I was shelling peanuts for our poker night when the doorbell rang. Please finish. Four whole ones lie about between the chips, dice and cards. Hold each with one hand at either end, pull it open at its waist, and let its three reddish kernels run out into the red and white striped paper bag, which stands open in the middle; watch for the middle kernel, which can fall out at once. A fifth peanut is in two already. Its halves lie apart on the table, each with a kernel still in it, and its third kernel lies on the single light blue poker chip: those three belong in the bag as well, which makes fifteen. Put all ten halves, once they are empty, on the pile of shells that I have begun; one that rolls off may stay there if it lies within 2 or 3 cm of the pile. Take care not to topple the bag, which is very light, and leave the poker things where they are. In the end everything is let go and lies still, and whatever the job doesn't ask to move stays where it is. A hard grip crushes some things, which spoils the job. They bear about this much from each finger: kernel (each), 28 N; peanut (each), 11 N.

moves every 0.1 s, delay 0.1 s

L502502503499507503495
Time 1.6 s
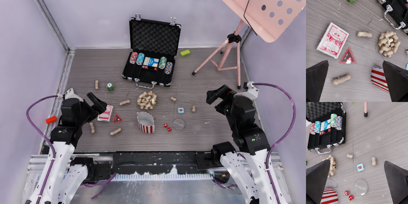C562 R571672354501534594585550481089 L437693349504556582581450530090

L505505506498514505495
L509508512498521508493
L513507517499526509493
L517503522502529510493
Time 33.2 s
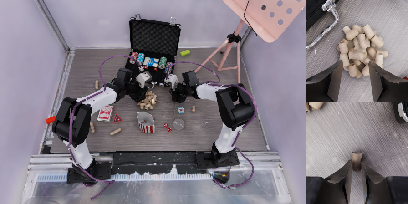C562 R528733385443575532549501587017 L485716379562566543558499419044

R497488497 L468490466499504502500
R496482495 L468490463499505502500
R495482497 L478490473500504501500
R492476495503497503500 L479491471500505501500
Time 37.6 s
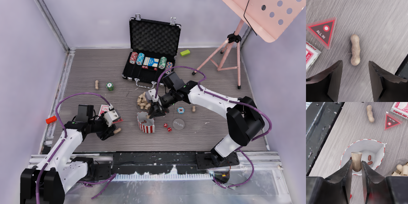C562 R494699341418546465462502592016 L451722332557574535553499415044

hold
R500500501482511491500
R500500501464521481500
R501500501448531473500
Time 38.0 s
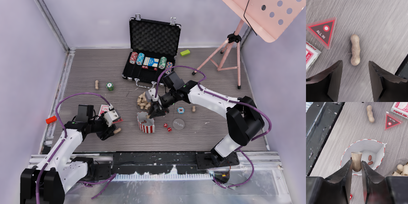C562 R494699341418546465466512593016 L451722332557574535553499415044

R502502499439537467500
R505504496436541464500
R505504495434543462500
R505505497435545462500
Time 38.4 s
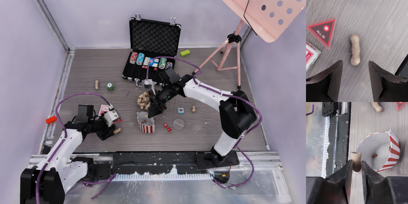C562 R494699342420549464506565576016 L451722332557574535553499415044

R504504499435547461500
R503504500437548461500
R501503501438549461500
R500503502439550462500
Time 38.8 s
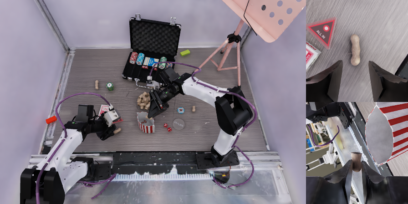C562 R495700341423554465551584516016 L451722332557574535553499415044

R501505502439551462500
R502509502439553462500
R504511500438554462500
R504509500440555462500
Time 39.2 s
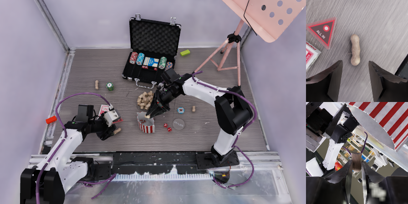C562 R495701341426559467566553447016 L451722332557574535553499415044

R504504501443556463500
R504502502459543472500
R505504501474529480500
R504508499502502493500
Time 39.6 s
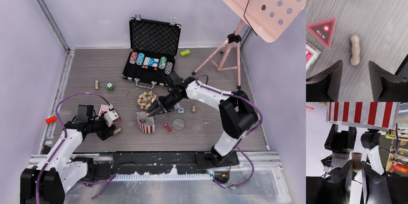C562 R495699342428563470544507410016 L451722332557574535553499415044

R505510497525480503500
R505510496542463510500
R503509498553454515500
R504510498558449517500
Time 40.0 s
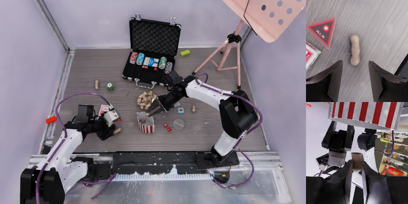C562 R495699343429564470560532427016 L451722332557574535553499415044

R505511495560446518500
R505511494560444518500
R505512495561444519500
R506512496561444519500
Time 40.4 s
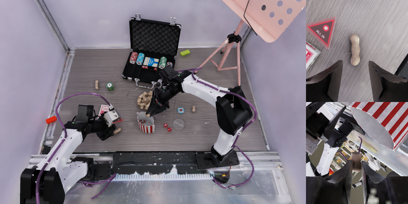C562 R494699343430564470570571490016 L451722332557574535553499415044

R506512497561444519500
R505511499561444519500
R504509501562444520500
R504507502562443520500
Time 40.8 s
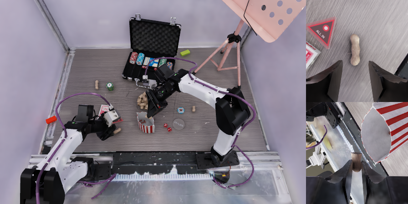C562 R494700342432566468540570558016 L451722332557574535553499415044

R504503503563443521500
R504498503564443523500
R504495504564443524500
R509497504548465515500
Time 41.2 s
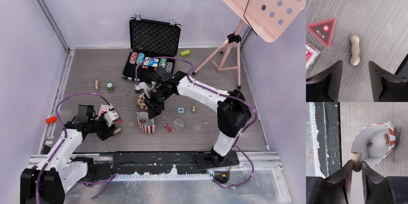C562 R494700341433567468486530594016 L451722332557574535553499415044

R514501505533488506500
R516502506519505500500
R515500508513512498500
R512497509509513498500
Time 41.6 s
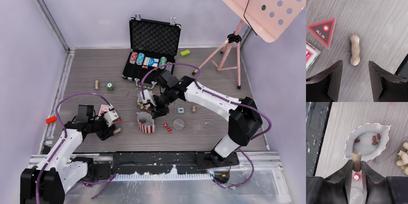C562 R499699341432570477474507596016 L451722332557574535553499415044

R511499508506514498500
R510501506504512498500
R511502506504515497500
R511500507504518497500
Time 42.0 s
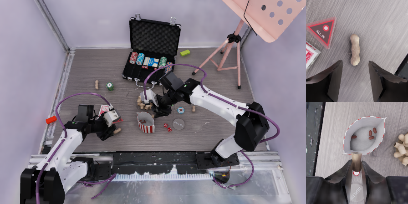C562 R501699342432571484482505598016 L451722332557574535553499415044

R512500508504520497500
R508500507504516498500
R505500506504512499500
R502502505504508499500
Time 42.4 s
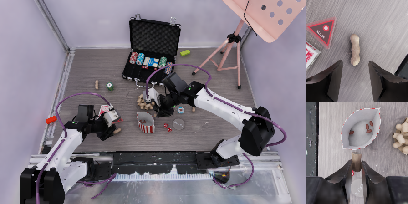C562 R503698343431572493495505600016 L451722332557574535553499415044

R502503504504506499500
R501502503504505499500
R501502503504504500500
R501501502503503500500
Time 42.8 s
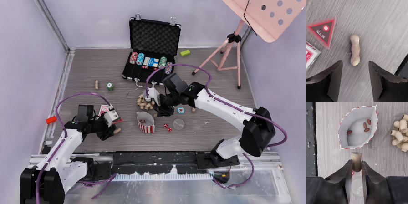C562 R504699343432573496498504600016 L451722332557574535553499415044

R500499503503502500500
R499499503
hold
hold
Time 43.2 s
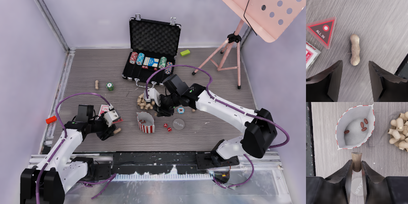C562 R504699344432573499500501600016 L451722332557574535553499415044

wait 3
R497496507499504500500
R494493515499508500500
R488497528499512500500
R483502540500513500500
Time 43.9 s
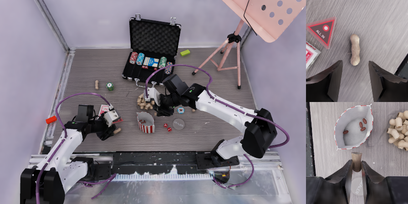C562 R503698346432573502504501600016 L451722332557574535553499415044

R482508543500513499500
R483513545500513499500
R482513548501513500500
R481512549502512502500
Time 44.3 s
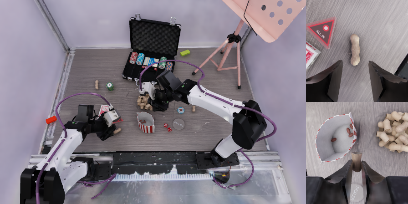C562 R498703355435575507514503599016 L451722332557574535553499415044

R480514550502512502500
R480517549502513502500
R480516548502513502500
R482518540503513502500
